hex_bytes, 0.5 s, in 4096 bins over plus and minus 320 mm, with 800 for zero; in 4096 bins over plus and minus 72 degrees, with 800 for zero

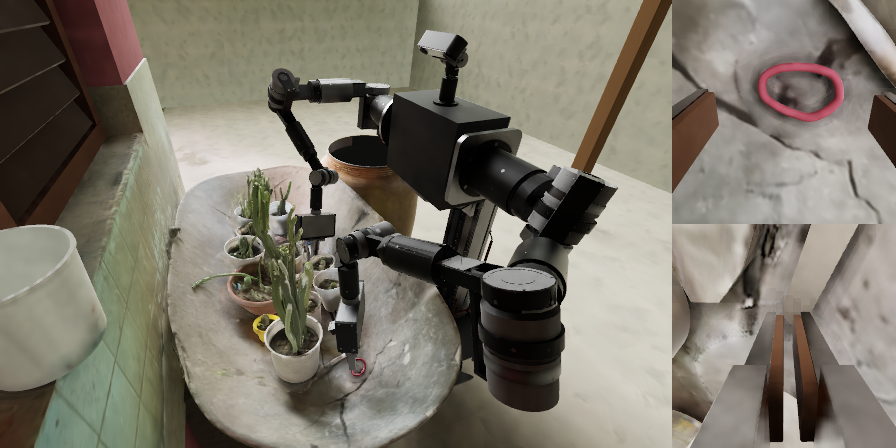R -78 785 925, -4 92 -39, 85 24 47, 4. L 44 702 479, 8 99 -12, 18 10 98, 62. Camera 791, 0 56 83, 100 0 0

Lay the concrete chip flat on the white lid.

8597847DC76B8067FF70680080080080080080026F
